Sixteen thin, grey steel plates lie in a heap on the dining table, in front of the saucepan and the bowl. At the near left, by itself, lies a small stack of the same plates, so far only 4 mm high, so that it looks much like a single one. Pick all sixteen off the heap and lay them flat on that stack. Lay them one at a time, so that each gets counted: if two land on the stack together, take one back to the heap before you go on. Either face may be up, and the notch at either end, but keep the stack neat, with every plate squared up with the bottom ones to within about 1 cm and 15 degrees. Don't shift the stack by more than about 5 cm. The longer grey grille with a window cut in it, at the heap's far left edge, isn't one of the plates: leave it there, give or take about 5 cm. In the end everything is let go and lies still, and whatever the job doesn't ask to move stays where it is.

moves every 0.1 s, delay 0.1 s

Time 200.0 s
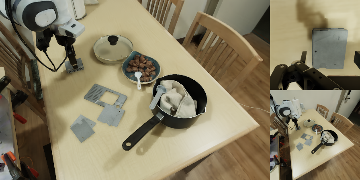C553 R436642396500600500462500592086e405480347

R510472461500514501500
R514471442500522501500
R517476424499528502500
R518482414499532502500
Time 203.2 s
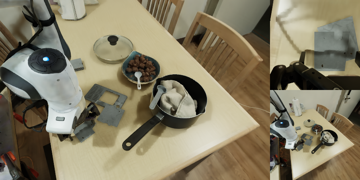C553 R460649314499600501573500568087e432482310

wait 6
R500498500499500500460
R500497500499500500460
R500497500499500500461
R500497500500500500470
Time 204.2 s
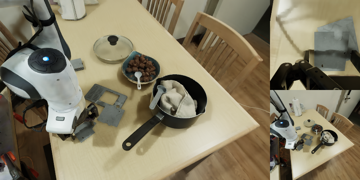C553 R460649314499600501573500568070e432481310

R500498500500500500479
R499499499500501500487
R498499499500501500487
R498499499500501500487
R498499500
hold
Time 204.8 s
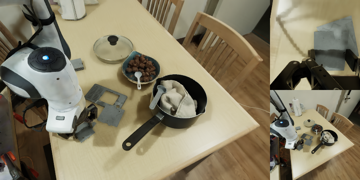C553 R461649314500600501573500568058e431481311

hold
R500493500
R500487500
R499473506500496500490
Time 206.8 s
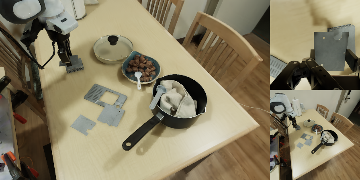C553 R436629386501600503476498597058e398470333

R500539528497486501490
R504535517497491500490
R506530511498493500490
R506524509499495499490
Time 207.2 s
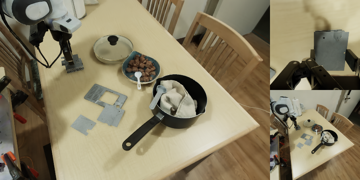C553 R434636393499600500466499594058e401475342

R505519508500495499490
R505514508500495499490
R504512507500495499490
R504511507500496499490
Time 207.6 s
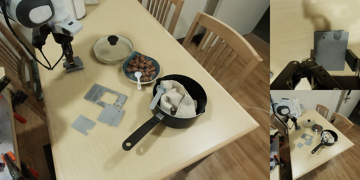C553 R435639394499600500465500594058e402478344

R504511507500496499490
R504511507500496499490
R503510506500497500490
R503508504
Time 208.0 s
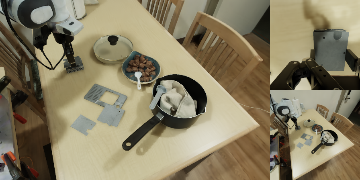C553 R435640395500600500463500593058e403478345

R502505502
hold
hold
R500497499
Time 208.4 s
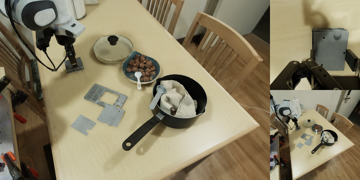C553 R436642396500600500462500592058e404480347

R500497499
R499497499
R499497499
R499497499
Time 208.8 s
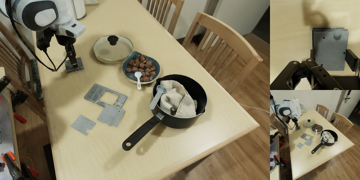C553 R436642396500600500462500593058e405480347

R499497499
R499497499
R499497499
R499497498
R498498498
R498499497
R498499497
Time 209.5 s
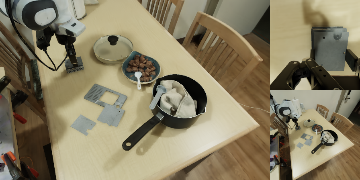C553 R436641396500600500462500592058e404480347

R498500497
hold
hold
hold
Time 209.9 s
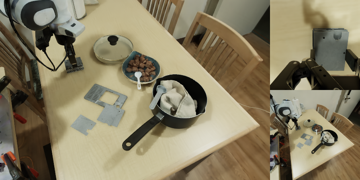C553 R436641395500600500462500593058e404480347

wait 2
R501503501
R501506502
R501506502
R501507502
R501507502500500500530
R501508502500500500530
R501504502500500500529
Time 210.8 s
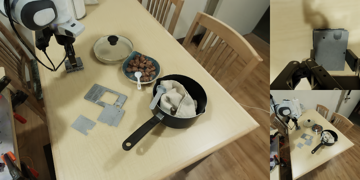C553 R436641395500600500462500592062e404480346

R502501502500500500521
R504490493500502500512
R507480484500505500500
R514475460500513500500
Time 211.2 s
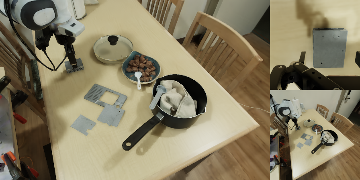C553 R436640395500600500462500593087e404479345

R519474438499520500500
R523480419499527500500
R524486411499530501500
R524492409500532500500
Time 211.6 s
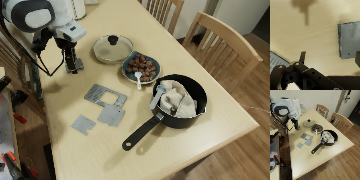C553 R443635378500600499479501598087e404473336

R525495410501532499500
R527498411501531499500
R528499411501531499500
R529505415501529498500
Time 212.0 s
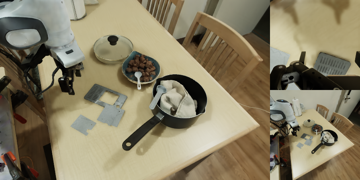C553 R450634350498600499511501599087e406470325

R529510419501528498500
R524522434500525498500
R520533448500522499500
R513540468499515499500
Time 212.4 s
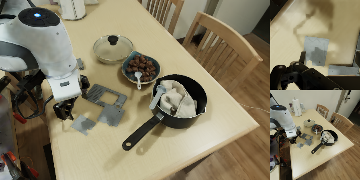C553 R457635326499600501539500592087e413470317

R510543483499508500500
R509539495499504500500
R508533501
R508525502
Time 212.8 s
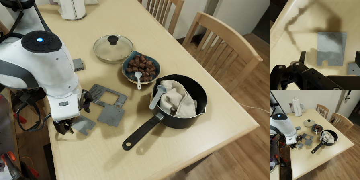C553 R458643319499600500546500589087e423476314

R508519502
R508514500
R508511500
R508509499
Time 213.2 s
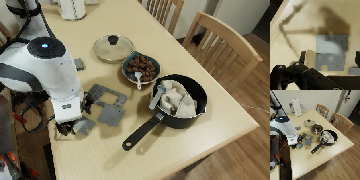C553 R458647320499600500546500589087e427479315

R507509499
R507509499
R505508499
R504507499
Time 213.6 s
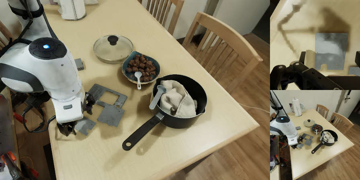C553 R459647320500600500547500588087e428480315

R502504500
hold
hold
R500498500
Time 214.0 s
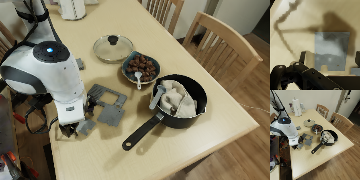C553 R460649320500600500548501588087e431482315

R500497500
R499498500
R499498500
R499498500
R499498500
R499498500
R499498500
R499497500500500500460
R499497499500500500460
R499497499500500500461
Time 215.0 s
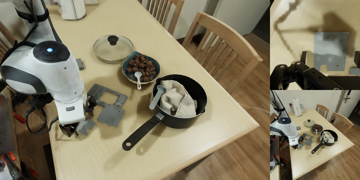C553 R460649320500600500548500588080e431482315

R499497499500500500470
R498498499500500500479
R498498499500500500487
R499499500500500500487
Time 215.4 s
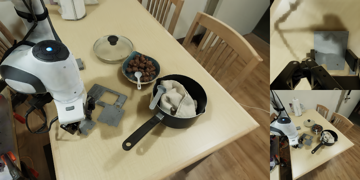C553 R460649320500600500548500588058e430481315

R500499500500500500487
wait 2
R500493500
R500487500
R498471506500496501490
R495457512500491501490
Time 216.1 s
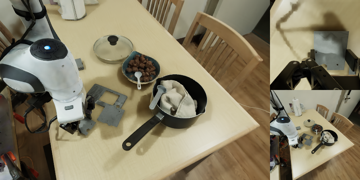C553 R461647319501600500547500588058e427479316

R488450533500485501490
R480448553501479501490
R471460573501475501490
R466472583501475501490
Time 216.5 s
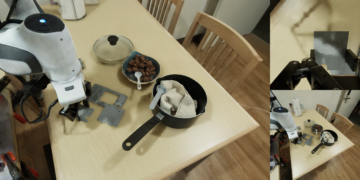C553 R459635329501600500532500595058e413471320

R465485585500475501490
R467494583499475501490
R471500582498475501490
R474503585498474501490
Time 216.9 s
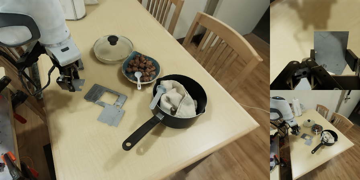C553 R448629355501600502504498600058e401467323

R478508586497475501490
R480513584497476501490
R484523573496479501490
R487531563496482500490
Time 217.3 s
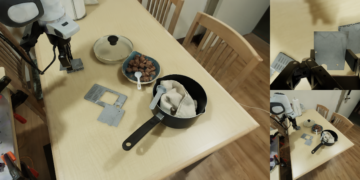C553 R439627380500600503476497597058e398469330

R493537545496487500490
R498540531496492500490
R502537519497496500490
R506531512498498500490
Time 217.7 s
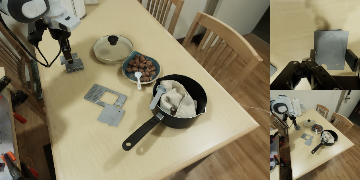C553 R434633393499600502464498593058e400474340

R506524509
R506519507
R506514507
R506511506
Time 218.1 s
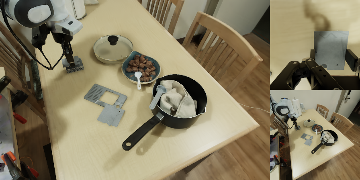C553 R434638394499600500463499593058e402477344

R505510506
R505510506
R505510505
R504510505
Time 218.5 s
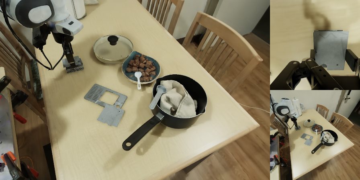C553 R435639394499600501463499593058e402478345

R503508503
R502505502
R500502501
hold
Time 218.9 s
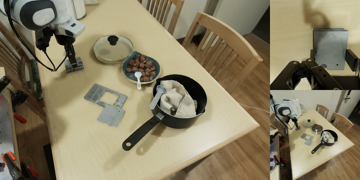C553 R436641395499600500461500592058e404480347

R499497500
R499497500
R499497499
R499497499
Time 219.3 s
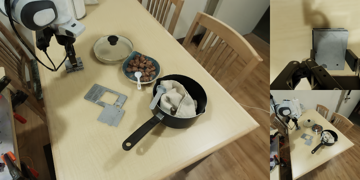C553 R436642395499600500462500592058e404480347

R499497499
R499497499
R499497499
R499497499
R499499499
R499502498
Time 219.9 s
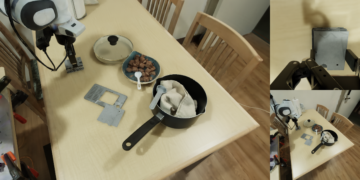C553 R436641396500600500462500593058e404480347

R499503497
R499503497
R499504497499499500530
R499504497499499500530
R499501497499500500529
